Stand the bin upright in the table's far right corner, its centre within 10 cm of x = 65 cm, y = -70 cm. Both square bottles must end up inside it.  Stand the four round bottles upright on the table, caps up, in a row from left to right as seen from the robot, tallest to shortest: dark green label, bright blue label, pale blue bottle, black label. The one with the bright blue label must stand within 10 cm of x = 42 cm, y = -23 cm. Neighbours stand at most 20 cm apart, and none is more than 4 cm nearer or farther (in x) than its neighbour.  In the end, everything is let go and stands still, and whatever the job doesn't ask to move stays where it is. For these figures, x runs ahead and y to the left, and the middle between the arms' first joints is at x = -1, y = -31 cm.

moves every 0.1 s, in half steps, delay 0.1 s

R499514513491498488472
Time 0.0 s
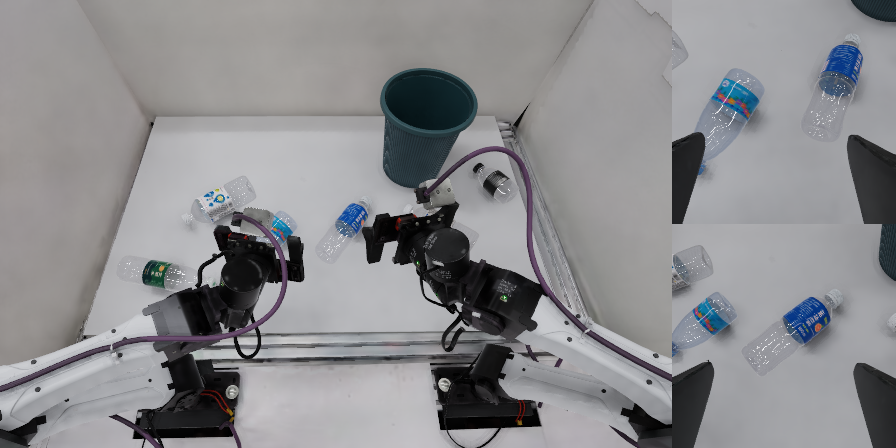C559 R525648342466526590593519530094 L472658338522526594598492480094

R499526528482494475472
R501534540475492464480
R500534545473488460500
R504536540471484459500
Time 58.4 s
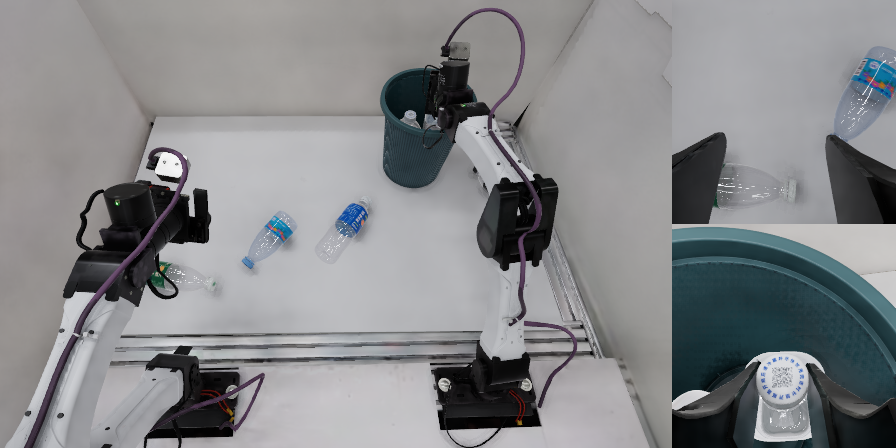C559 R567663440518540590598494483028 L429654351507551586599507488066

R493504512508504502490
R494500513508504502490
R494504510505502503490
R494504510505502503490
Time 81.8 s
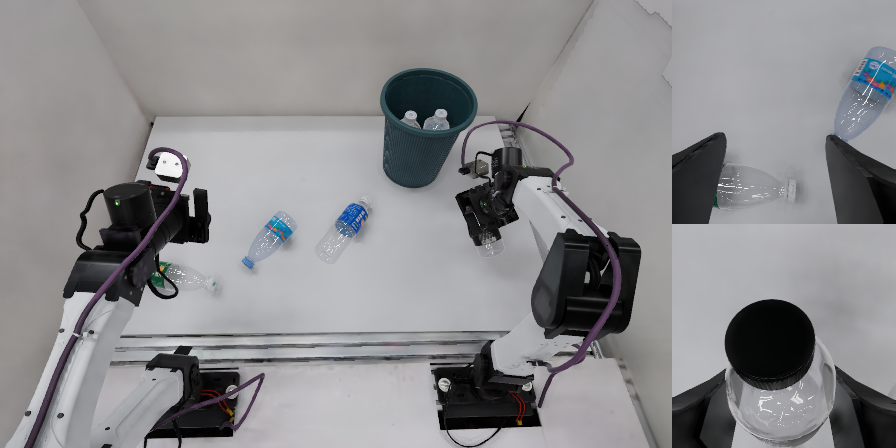C559 R586694366501592540595487529052 L429654351507551586599507488066

R437462572570504524490
R434464572571504525490
R432462573573502526490
R429458569574502529490
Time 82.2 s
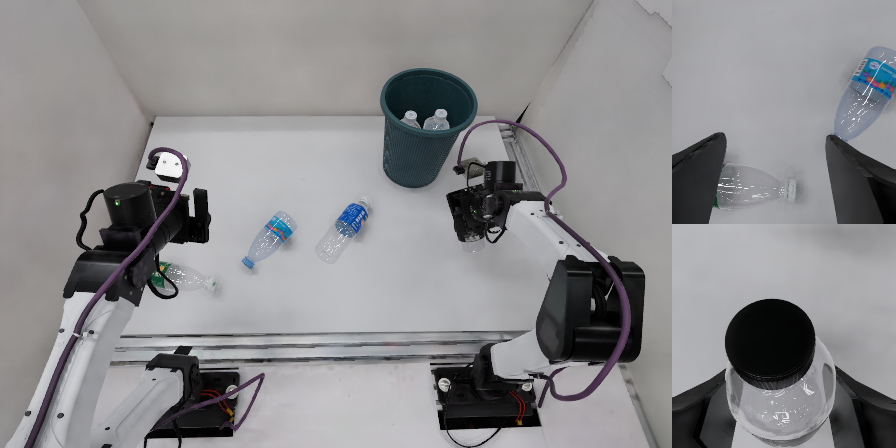C559 R579694369495582557596488525052 L429654351507551586599507488066

R427452568575502530490
R426444563576502533490
R426440555576500533490
R429440543576500533490
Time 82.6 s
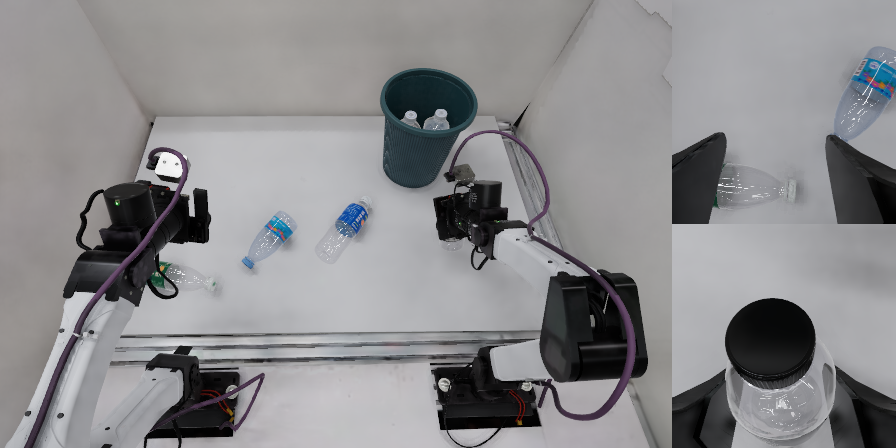C559 R567697372487565575597494522052 L429654351507551586599507488066

R431438535577500536490
R448450531567502529490
R466454533556502523490
R480466532545502518490
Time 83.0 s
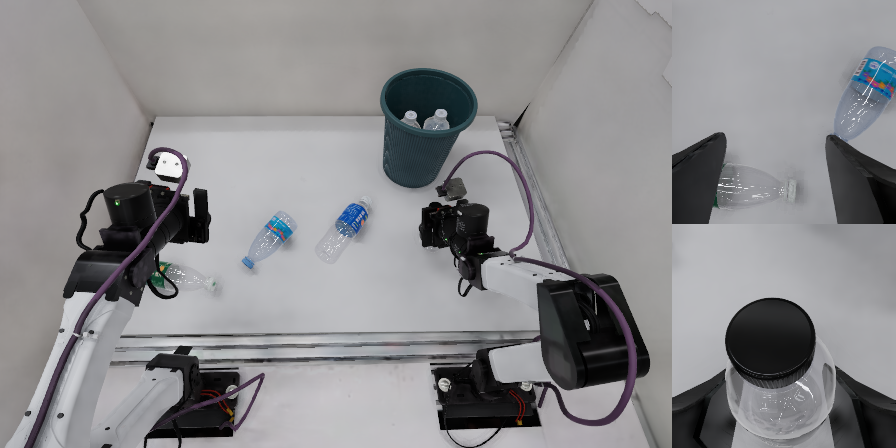C559 R558698373479546586597501523052 L429654351507551586599507488066

R490472527537504513490
R495478520529502511490
R497484512524502507490
R499490509517502506490
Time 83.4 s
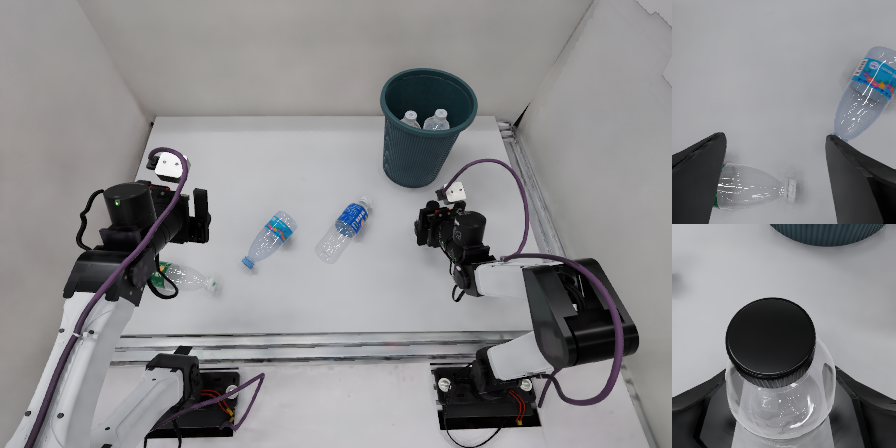C559 R558699375478538590597502523052 L429654351507551586599507488066

R499496506516502505490
R501502503512500503490
R500506500510500504490
R502504497508500502490
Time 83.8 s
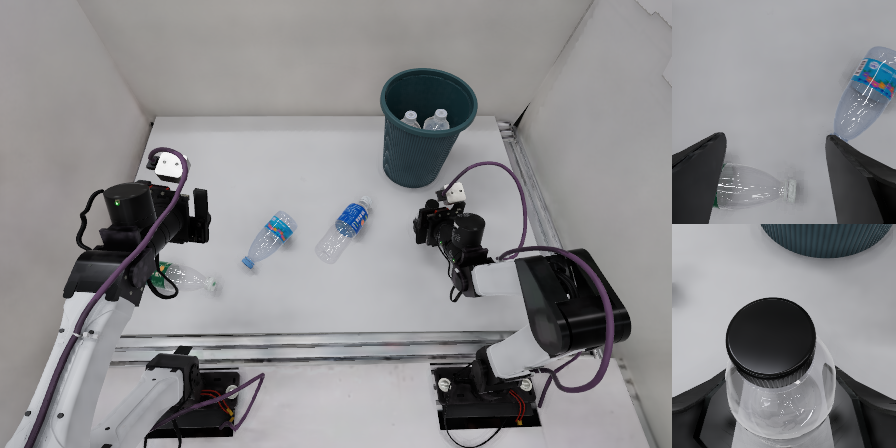C559 R557699377478533592597503522052 L429654351507551586599507488066

R501504494
R501504491
R504504490
R502504489
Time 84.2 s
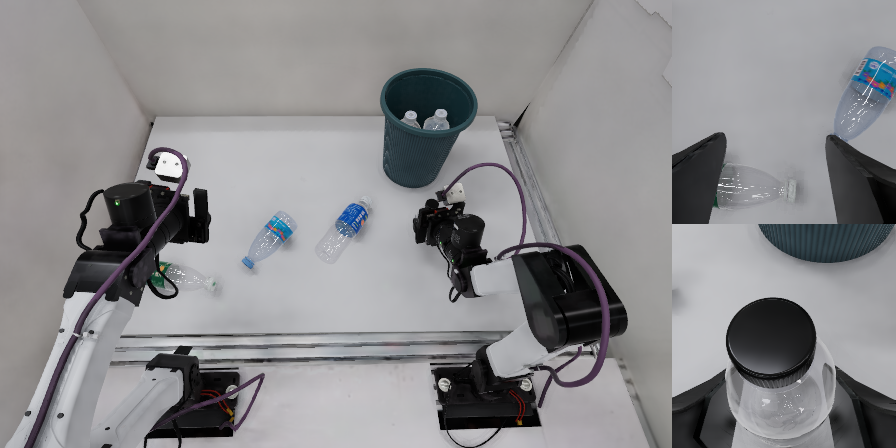C559 R557699377478532592597503522052 L429654351507551586599507488066

R502504489
R502504492
R502504497
R501504498
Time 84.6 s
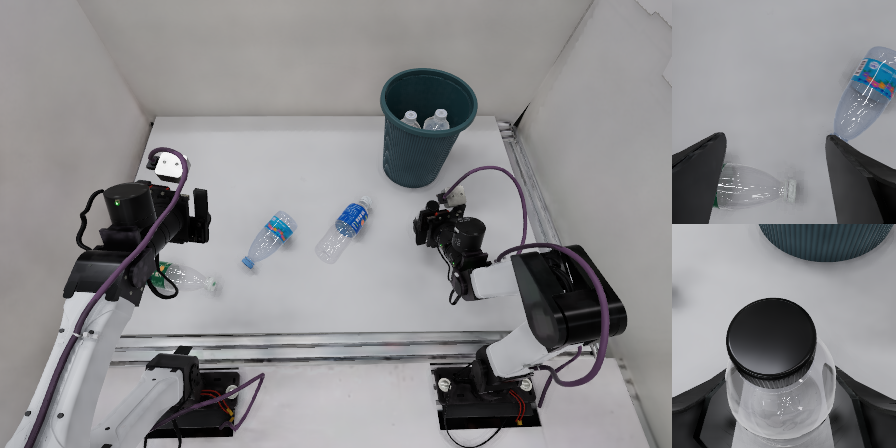C559 R557699376478530593597503522052 L429654351507551586599507488066

R501504498
R501504498
hold
R501504498
R499504497
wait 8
R501502498498500499540
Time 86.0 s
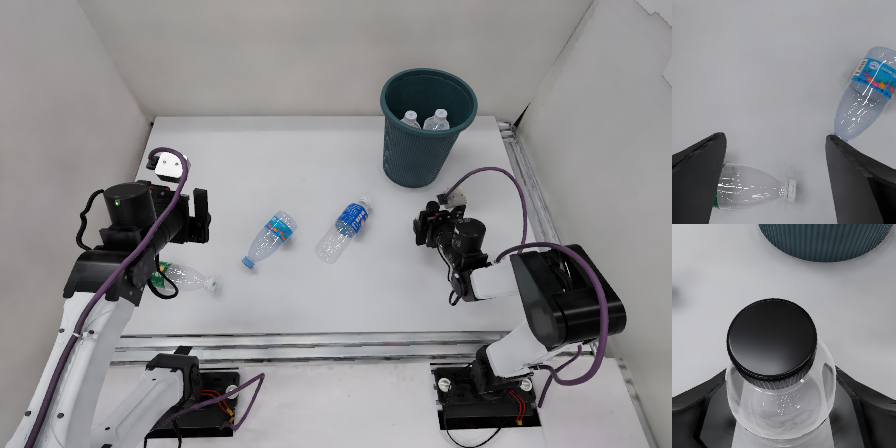C559 R557699376478530593597503522052 L429654351507551586599507488066

R500502500498500499540
R500502500498500499540
R498488508504500500506
R498474515511500502500
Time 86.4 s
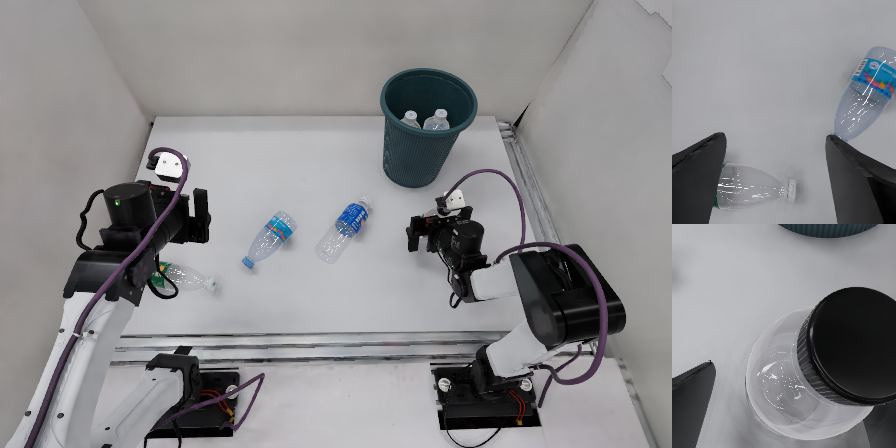C559 R558703374478536591597503522093 L429654351507551586599507488066

R498472515512500503500
R498472515512500503500
R498472515512500503500
R501456494511500502500
